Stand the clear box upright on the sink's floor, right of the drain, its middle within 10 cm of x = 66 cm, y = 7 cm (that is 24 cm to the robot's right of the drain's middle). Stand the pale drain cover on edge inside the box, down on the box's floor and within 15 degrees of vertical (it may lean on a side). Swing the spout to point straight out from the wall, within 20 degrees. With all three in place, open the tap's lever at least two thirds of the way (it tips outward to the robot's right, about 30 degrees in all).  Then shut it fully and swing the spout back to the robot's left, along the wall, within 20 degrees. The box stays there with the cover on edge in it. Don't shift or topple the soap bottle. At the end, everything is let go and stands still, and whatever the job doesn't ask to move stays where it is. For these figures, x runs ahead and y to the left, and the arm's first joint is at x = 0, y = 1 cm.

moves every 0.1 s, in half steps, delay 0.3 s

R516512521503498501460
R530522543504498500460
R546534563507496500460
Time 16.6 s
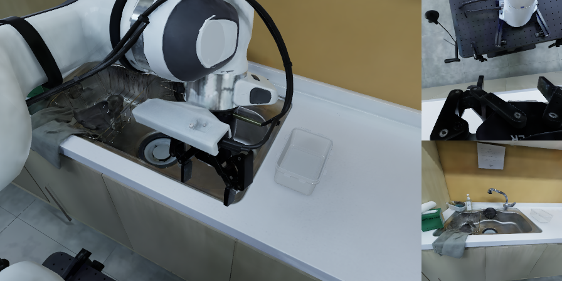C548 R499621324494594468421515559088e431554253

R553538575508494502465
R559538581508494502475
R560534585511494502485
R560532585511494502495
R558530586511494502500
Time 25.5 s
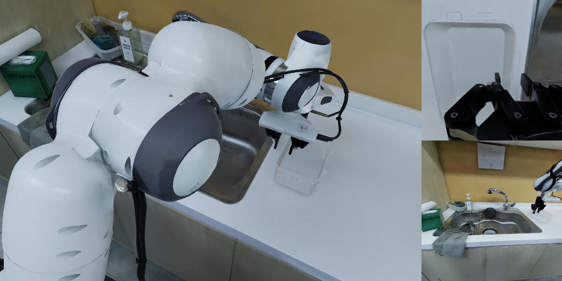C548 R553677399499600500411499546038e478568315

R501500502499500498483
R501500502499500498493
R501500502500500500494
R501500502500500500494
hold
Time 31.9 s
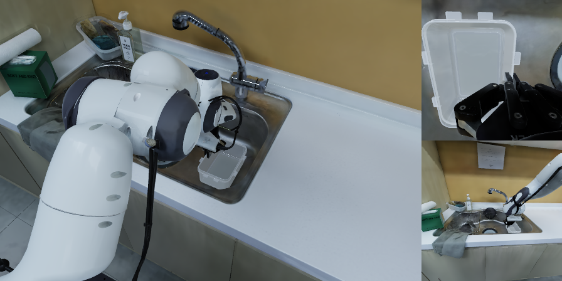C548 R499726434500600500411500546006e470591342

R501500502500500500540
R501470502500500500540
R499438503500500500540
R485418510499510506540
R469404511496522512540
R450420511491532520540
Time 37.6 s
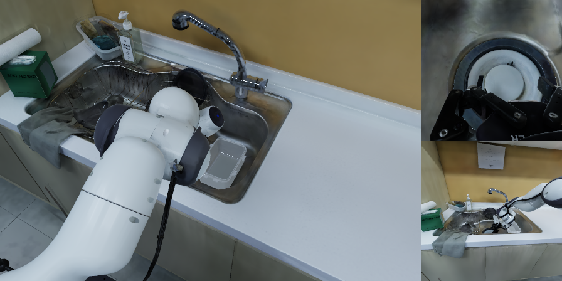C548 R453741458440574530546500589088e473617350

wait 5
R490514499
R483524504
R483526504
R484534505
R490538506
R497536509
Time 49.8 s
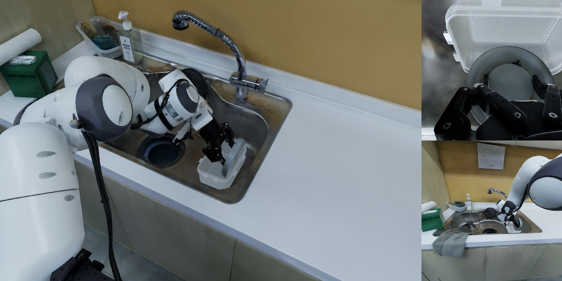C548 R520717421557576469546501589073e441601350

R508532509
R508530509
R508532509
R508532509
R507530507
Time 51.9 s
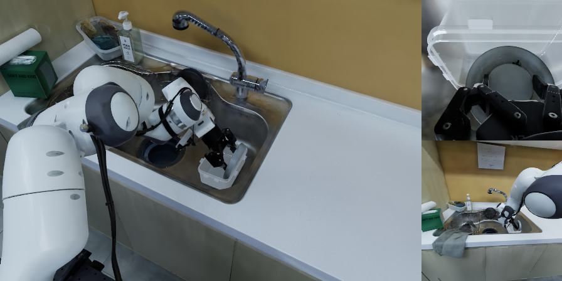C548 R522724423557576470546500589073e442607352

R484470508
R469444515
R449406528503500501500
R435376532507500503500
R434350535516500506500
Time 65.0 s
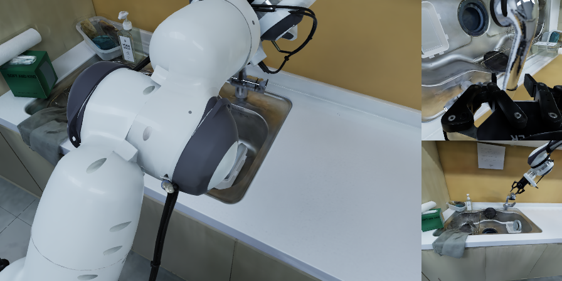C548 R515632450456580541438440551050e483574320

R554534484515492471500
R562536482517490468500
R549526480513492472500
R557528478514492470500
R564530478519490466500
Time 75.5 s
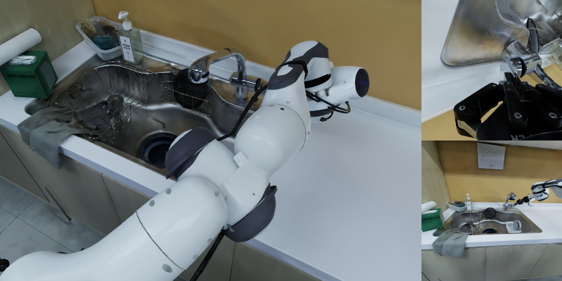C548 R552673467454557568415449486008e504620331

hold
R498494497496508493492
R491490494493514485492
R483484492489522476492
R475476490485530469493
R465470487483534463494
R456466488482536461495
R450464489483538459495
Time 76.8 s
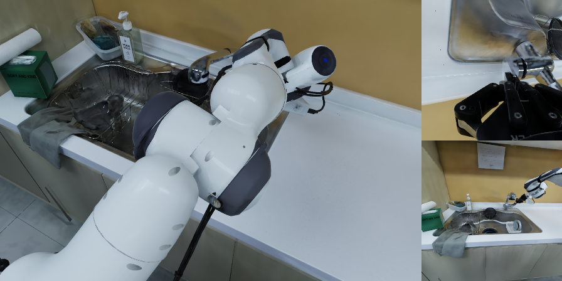C548 R549670465488574566404473513006e495593328

R444476502495518482494
R443476503495516482494
R441476505496514483494
R441478507496514483494
R442478506500510488494
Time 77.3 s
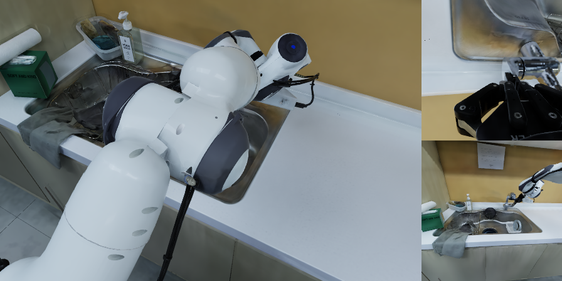C548 R547669465504578562404485524006e487587330

R441478507503506493495
R441478507505502497494
R441478507
R441478507
R441478507
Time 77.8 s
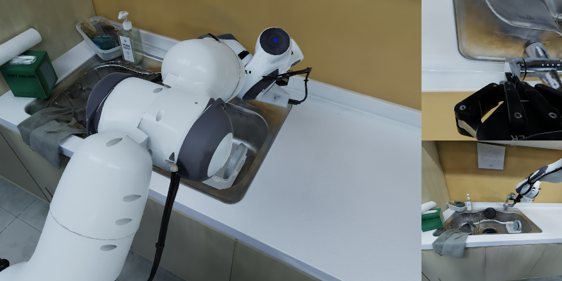C548 R548669465512580559405492530006e482585332

R441478507
R441478507
R467488504502500499540
R496498500500500500540
R500500500500500500540
R506478480502502499538
R510456460502504496528
R502428440499508506519
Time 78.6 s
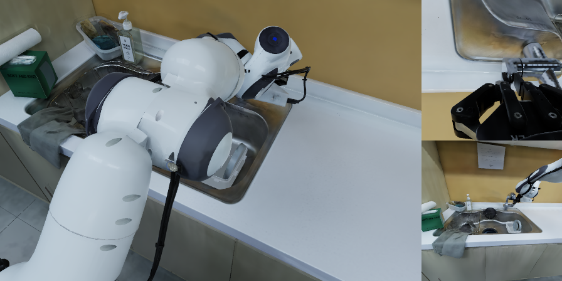C548 R545669466509581558405490529027e482584331

R485406422495512515509
R465400420491516527500
R454406425488518536500
R448418434485522540500
R452430443487522542500
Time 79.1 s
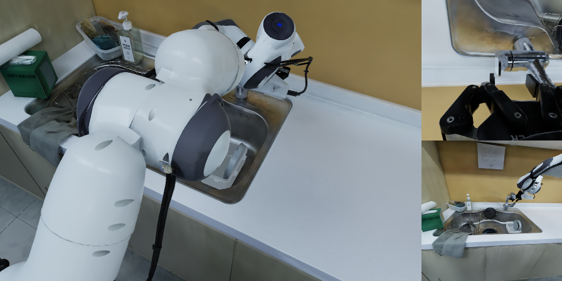C548 R542657462504582557406484530056e480579327

R457434452487524542500
R462436460488524541500
R467434467488526541500
R467432471489526543500
R467432474488526544500
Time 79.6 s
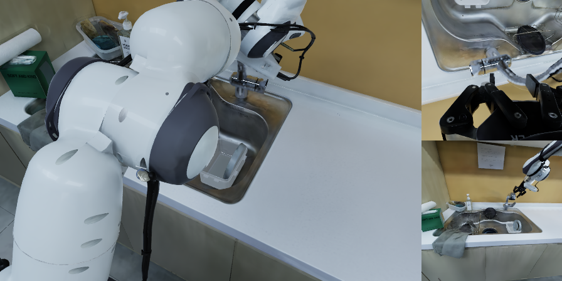C548 R528640454484586548417462540056e476571321

R468432476488524544500
R464456488488524541500
R459478503492524539500
R465518520494522528500
R478542528497518518500
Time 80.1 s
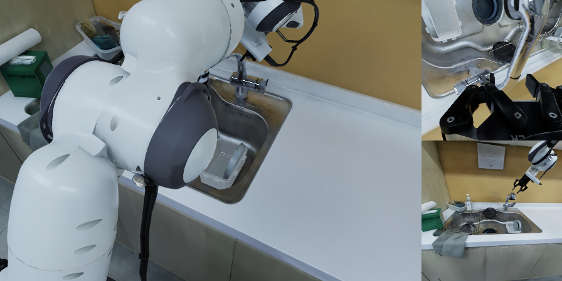C548 R516626448463584541435446552056e476569319

R491558530498516511500
R500560529500514507500
R508554528502514503500
R513546527503514501500
R518540524503516498500
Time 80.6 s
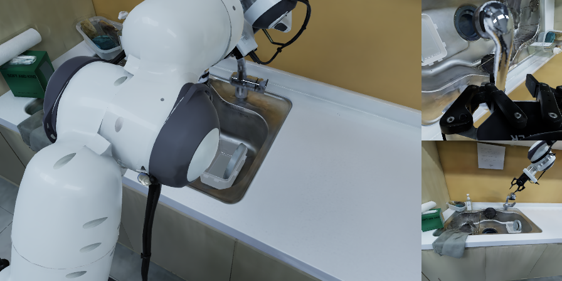C548 R506628451453580538445440557056e477571320

R520536523503516498500
R520536523503516498500
R520536523503516498500
R520538523503516498500
R523534521503516498500
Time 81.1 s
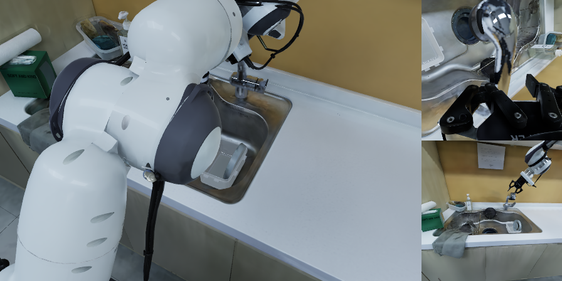C548 R504632453452579538446439558056e477572322

R526530519505516497500
R527526516505514497500
R529524515505514497500
R528522513505514497500
R528522513505514497500
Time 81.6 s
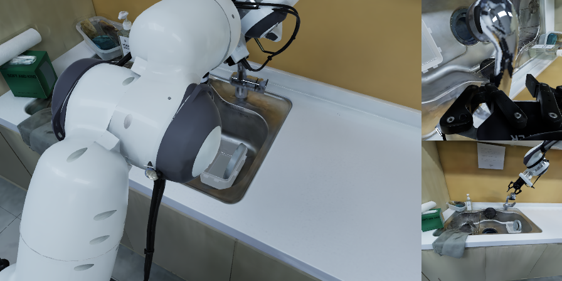C548 R503635454452579538446439558056e477573323

R526520512505514497500
R524514508502510496500
R519504504502508496500
R514496503
R506494501
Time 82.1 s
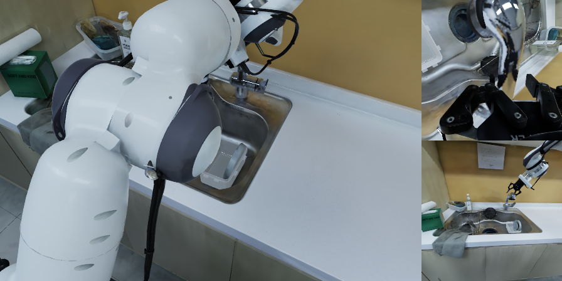C548 R505638455453579541449439560056e477573323

R500494500
R496494498
R496496498
R498496497
R498498497
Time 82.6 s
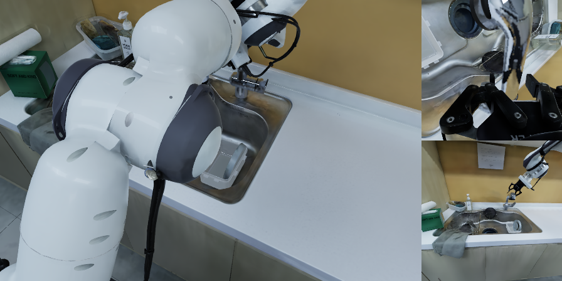C548 R506638456455579542449439561056e477573323

hold
hold
hold
hold
hold
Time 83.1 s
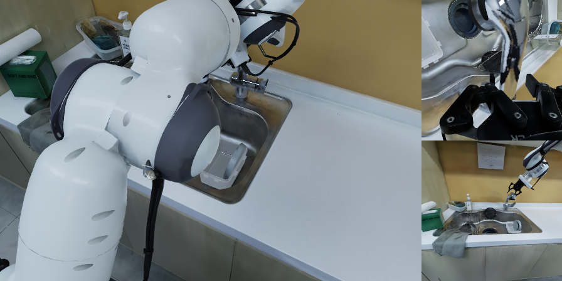C548 R506637456456579542449439561056e477573323

hold
hold
R500500500500500500460
R500500500500500500460
R500500500500500500460
R500500500500500500460
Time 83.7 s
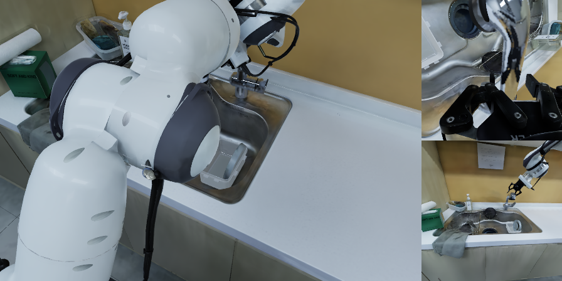C548 R506637455455579542449439561053e477573323

R501498502500498500468
R498496504500498500472
R498496504500498500472
R498496504500498500471
R498496504
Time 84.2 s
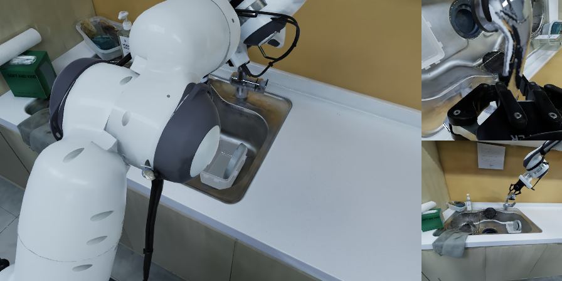C548 R506638455456579542449439561029e476572322

R498496504
R498496504
R498496504
R490496511501508502490
R483496518501518502490
R473496532504534502490
R463496545504550502490
R457496556507558503490
R458494560507562503490
R465494563508562502490
R468494565509562503490
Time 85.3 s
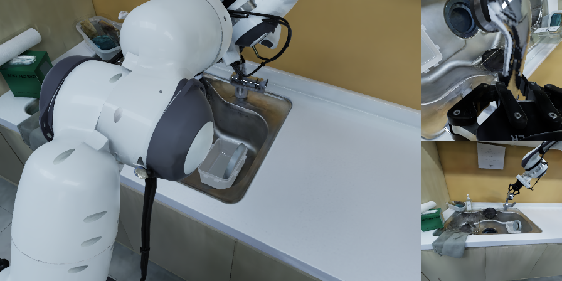C548 R503638458462579547460440569029e473570322

R474494567510560501490
R478492566510558501490
R484492567509558499490
R488492567509556499490
R492492569508556502490
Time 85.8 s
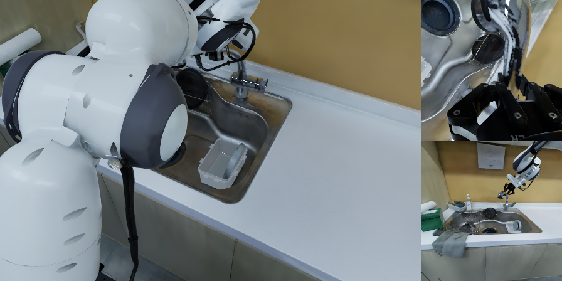C548 R498638468480578559489438578029e465567322

R495492570508556502490
R500492574509558503490
R502492577510558505490
R508490578510558505490
R511490576510556505490
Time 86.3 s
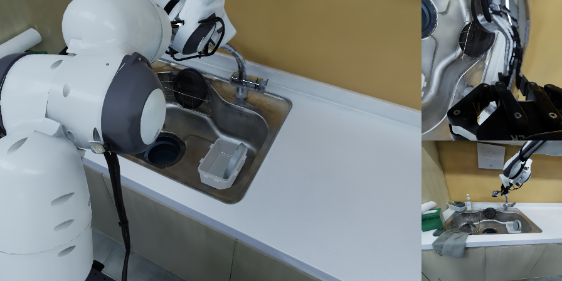C548 R496637477502577564514437576029e458570327

R511492565509544503490
R512492559509538503490
R513492553507532503490
R512492552507530503490
R511494547507526503490
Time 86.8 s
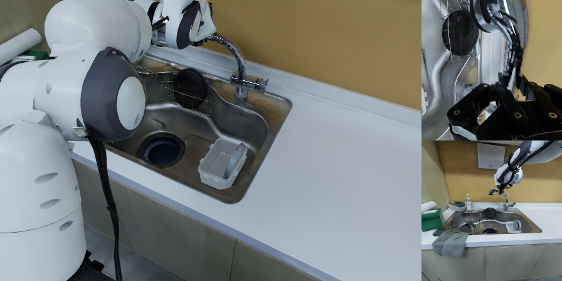C548 R497636486519576562536436567029e451576334

R510494541507520500490
R510494541507520500490
R512494540507520500490
R513494542507520500490
R509494537507516500490
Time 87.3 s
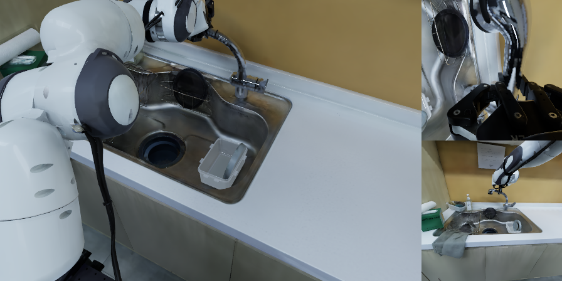C548 R499636490527576559546436561029e448581339

R507494533507510500490
R506496527506506498490
R505496526506504498490
R503496524506502498490
R503496524506502498490
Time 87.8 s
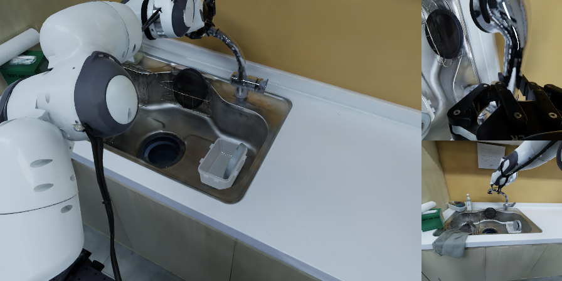C548 R500636492531576557552436557029e447584341

R503496524506502498490
R503496524506502498490
R503496524506502498490
R502498511504500500540
R499502498500500500540
R491478482500500500540
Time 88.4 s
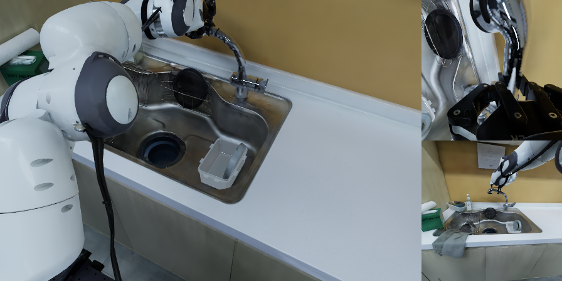C548 R500636492532576557552436556029e447584342

R485460462500500500533
R478432433498502501523
R474416407497502502514
R473422399495502503500
R475438397493502504500
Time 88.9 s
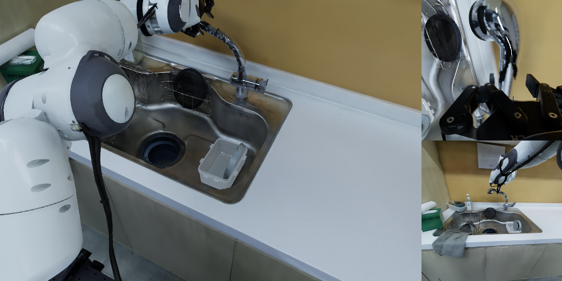C548 R497629492532574559551434555066e445581339

R486474419494502506500
R497506440493502504500
R506526458493502504500
R511534469492502503500
R513530475494502502500
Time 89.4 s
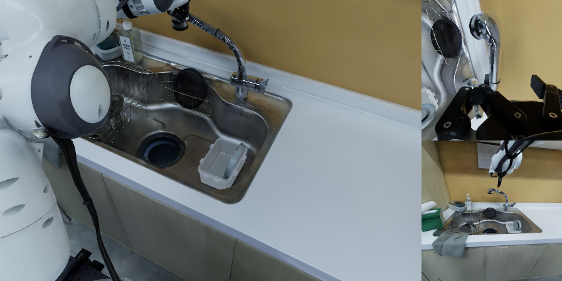C548 R491613482532574560551433555070e442570329

R512524478
R509516480
R506506487
R500498493
R499496498
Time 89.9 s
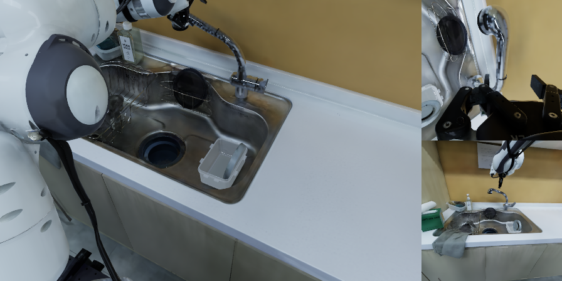C548 R492617479532576557552436557070e442568327

hold
hold
R500500504
R500500504
R502500503
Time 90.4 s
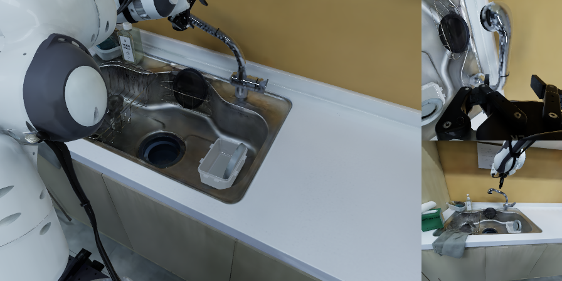C548 R492617477531576557552436557070e442567326

R502500503
R502500503
R502500503
R502500503
R502500503
R502500503
R502502503
R502502503
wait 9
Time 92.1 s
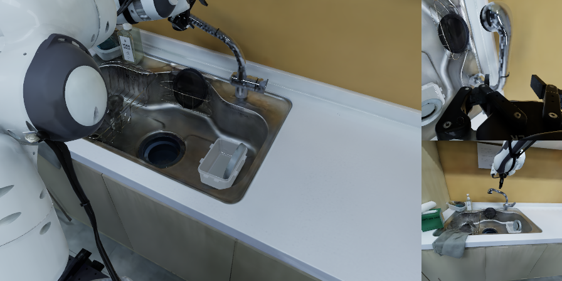C548 R492617477532576557552436557070e442568326

hold
hold
hold
hold
hold
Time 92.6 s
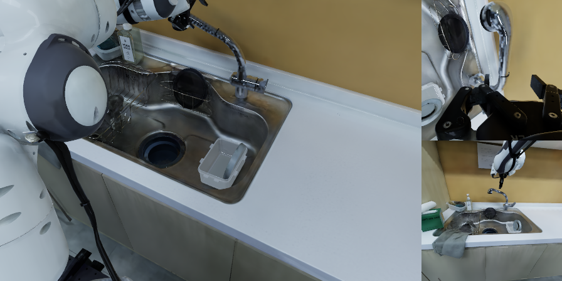C548 R492617477532576557552436557070e442568326

done
